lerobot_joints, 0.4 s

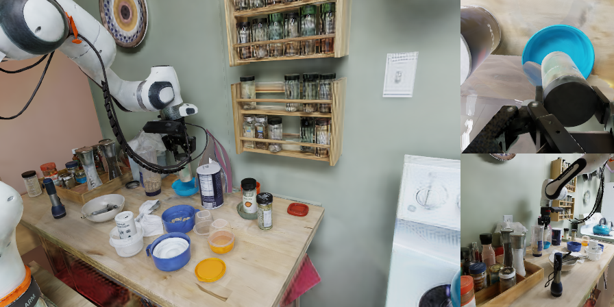R joints 11 19 -3 -111 1 135 2, 634 99 145, 11 1 -99, -11 99 0, 49. Camera -72 -607 516, 77 53 -35, 54 -84 -8
{"j1.pos": 11.5, "j2.pos": 18.8, "j3.pos": -2.6, "j4.pos": -110.6, "j5.pos": 0.7, "j6.pos": 135.5, "j7.pos": 2.0, "grip.pos": 58}

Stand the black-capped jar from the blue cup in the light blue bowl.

{"j1.pos": 11.4, "j2.pos": 19.2, "j3.pos": -2.3, "j4.pos": -108.8, "j5.pos": 1.2, "j6.pos": 133.0, "j7.pos": 2.8, "grip.pos": 11}
